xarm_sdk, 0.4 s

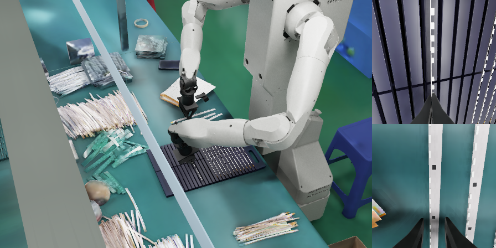R 387 -143 13, 0 0 -100, -2 100 0, 23. L 499 157 30, -33 1 -95, -94 4 33, 1. Camera 1083 1425 1556, -29 -67 -68, -92 40 0
right.set_servo_cartesian([386.5, -143.5, 12.6, -179.9, 0.0, -179.0])
right.set_gripper_position(216)
left.set_servo_cartesian([498.6, 157.0, 30.4, 160.9, -0.5, -92.5])
left.set_gripper_position(7)

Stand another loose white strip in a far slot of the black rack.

right.set_servo_cartesian([385.9, -145.2, 12.1, -180.1, 0.0, -179.5])
right.set_gripper_position(23)
left.set_servo_cartesian([506.7, 155.9, 28.3, 161.4, 0.0, -92.0])
left.set_gripper_position(0)
